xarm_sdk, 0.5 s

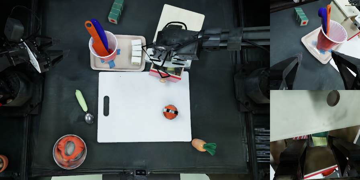R 69 -120 50, -9 -29 -95, -27 -92 30, 36. L 131 259 134, 47 -76 -45, -69 -63 35, 60. Camera -99 17 713, 14 0 -99, -1 -100 0
right.set_servo_cartesian([69.2, -119.9, 50.4, 162.6, 0.1, -16.5])
right.set_gripper_position(512)
left.set_servo_cartesian([130.5, 258.6, 134.4, 141.5, -55.3, -14.4])
left.set_gripper_position(850)

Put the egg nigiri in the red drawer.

right.set_servo_cartesian([69.5, -120.9, 50.1, 162.5, 0.2, -16.6])
right.set_gripper_position(723)
left.set_servo_cartesian([130.6, 258.5, 134.6, 141.5, -55.4, -14.4])
